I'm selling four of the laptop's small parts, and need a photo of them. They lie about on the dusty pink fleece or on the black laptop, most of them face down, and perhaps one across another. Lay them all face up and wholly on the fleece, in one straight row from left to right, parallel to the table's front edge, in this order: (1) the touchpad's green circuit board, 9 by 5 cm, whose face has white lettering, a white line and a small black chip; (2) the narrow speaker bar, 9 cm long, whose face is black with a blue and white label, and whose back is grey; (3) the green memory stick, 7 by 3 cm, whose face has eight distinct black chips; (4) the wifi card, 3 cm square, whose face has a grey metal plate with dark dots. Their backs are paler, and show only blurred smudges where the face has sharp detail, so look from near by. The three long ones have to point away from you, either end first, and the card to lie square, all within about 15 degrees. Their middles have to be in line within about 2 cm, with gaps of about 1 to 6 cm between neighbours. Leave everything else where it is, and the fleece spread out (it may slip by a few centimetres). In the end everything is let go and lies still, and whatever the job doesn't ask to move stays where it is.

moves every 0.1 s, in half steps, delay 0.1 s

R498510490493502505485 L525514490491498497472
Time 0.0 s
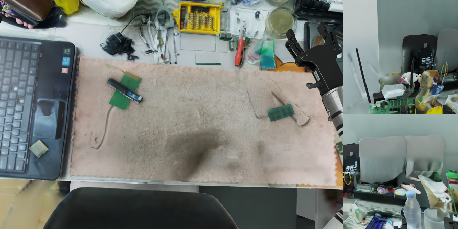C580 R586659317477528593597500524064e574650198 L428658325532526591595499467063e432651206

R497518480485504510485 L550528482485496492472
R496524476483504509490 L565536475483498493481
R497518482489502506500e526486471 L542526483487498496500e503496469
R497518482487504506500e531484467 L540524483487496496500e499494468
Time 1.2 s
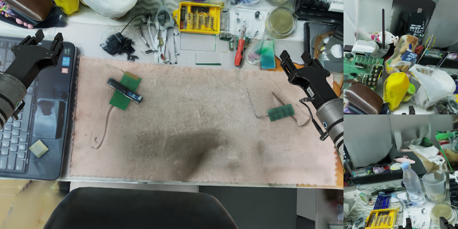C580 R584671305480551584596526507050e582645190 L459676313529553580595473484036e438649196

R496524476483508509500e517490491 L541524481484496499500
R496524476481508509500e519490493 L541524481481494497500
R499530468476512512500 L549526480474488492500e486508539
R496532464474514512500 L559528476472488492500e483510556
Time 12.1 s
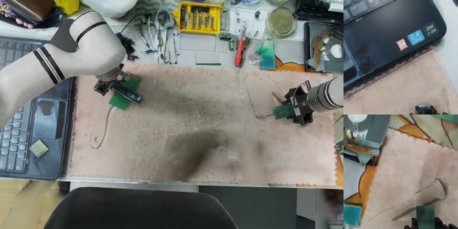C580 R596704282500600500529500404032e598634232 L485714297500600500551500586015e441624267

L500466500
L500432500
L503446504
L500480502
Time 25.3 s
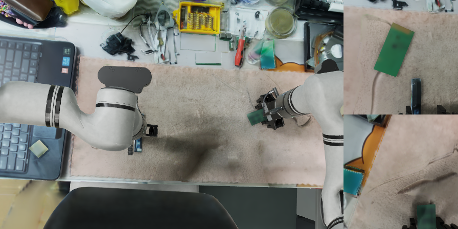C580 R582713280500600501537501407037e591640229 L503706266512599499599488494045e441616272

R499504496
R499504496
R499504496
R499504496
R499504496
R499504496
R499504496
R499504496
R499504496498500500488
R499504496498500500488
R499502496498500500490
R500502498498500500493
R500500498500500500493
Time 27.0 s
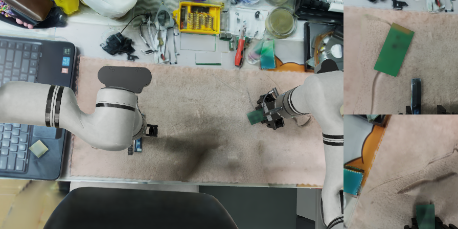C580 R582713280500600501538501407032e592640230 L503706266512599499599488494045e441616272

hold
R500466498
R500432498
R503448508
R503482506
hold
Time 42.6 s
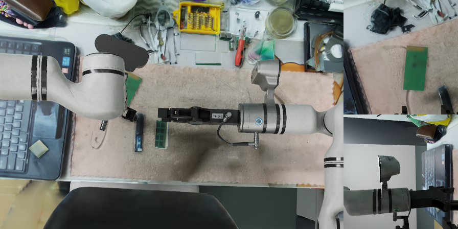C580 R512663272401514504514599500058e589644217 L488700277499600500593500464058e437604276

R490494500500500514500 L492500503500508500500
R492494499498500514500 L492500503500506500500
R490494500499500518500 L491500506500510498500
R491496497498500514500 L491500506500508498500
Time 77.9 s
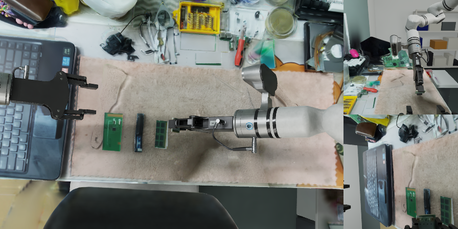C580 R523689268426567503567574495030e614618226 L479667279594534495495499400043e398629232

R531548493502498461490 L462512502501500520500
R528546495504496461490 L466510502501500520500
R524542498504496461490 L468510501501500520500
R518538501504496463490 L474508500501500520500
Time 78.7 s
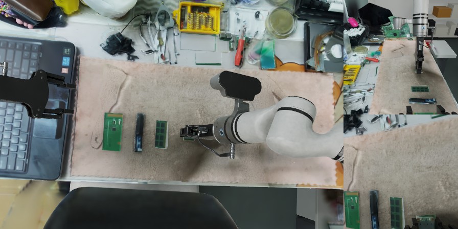C580 R533706265472596501596528493030e603614247 L468671280580560496496499400043e391620232

R498516502500496464490 L488504500501500520500
R499514504500496465490 L486504502503502520500
R496512503499494468490 L486506500503502520500
R494514503499496482490e447518521 L486506500501500520500
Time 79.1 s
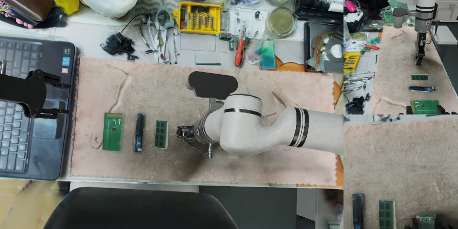C580 R533709266497600500600503494030e590617258 L466672280571570497496499400043e389616233

R494514499e482520499 L486504500501500520500
R500516498 L488504502501502520500
R500516500 L488504502501502520500
R498512500 L490502502502502514500
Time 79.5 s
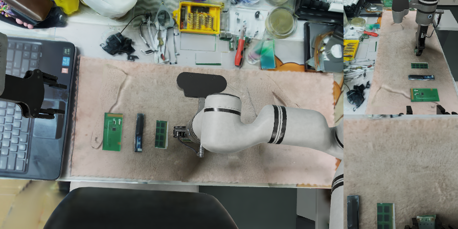C580 R533712265500600500600500496030e584619260 L463673280561579497496499400043e388613236

R498504502 L494500501503502506500
hold
hold
hold
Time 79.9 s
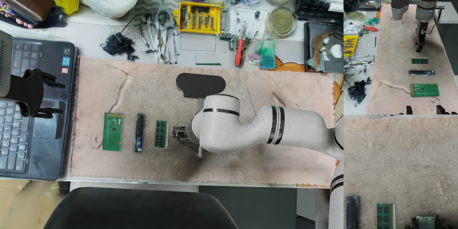C580 R533712265500600500600500496030e584620259 L463673280559581497495500400043e388611237

R500500502502500500514
R500500500502500500514
R500500498500500500512
R500500498
R512456498
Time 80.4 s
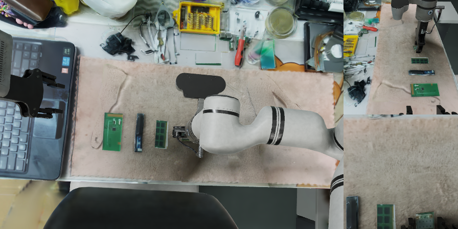C580 R533712265500600500600500496042e586618260 L463673280559581497495500400043e388611237

R524412500
R558402505
R584414503
R599426500e588444457
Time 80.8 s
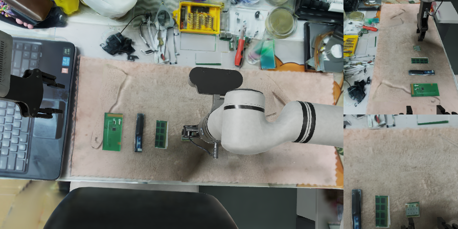C580 R541695265499600500600501496042e594609258 L462673280559581497495500400043e388611237

R601430500e588444443
R605432495
R605430495
R603428495
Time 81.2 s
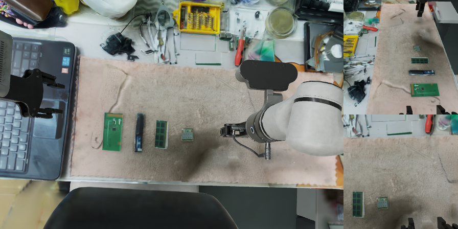C580 R560681264499600500600501497042e609597247 L462673280559581497495500400043e388611237

R599426496
R562454496
R524486498
hold
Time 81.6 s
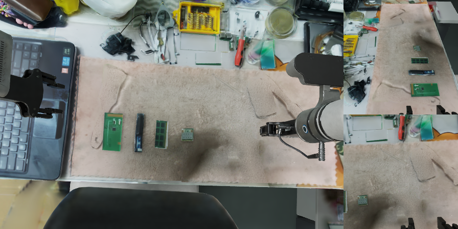C580 R573671264500600500600500496042e617586237 L462673280559581497495500400043e388611237

hold
hold
hold
hold
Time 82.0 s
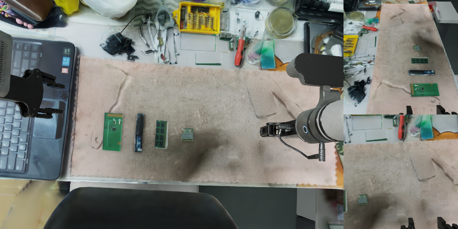C580 R573671264500600500600500496042e617586237 L462673280559581497495500400043e388611237

hold
hold
hold
hold
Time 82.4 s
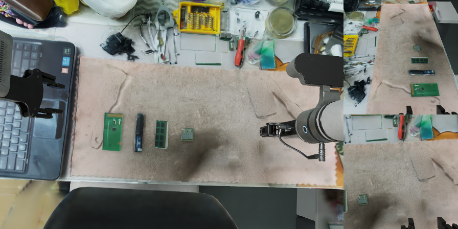C580 R573671264500600500600500495042e617586237 L462673280559581497495500400043e388611237

hold
hold
hold
hold
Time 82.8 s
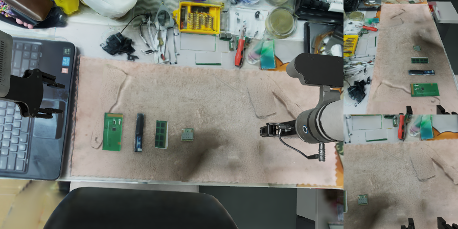C580 R573671264500600500600500495042e617586237 L462673280559581497495500400043e388611237

done
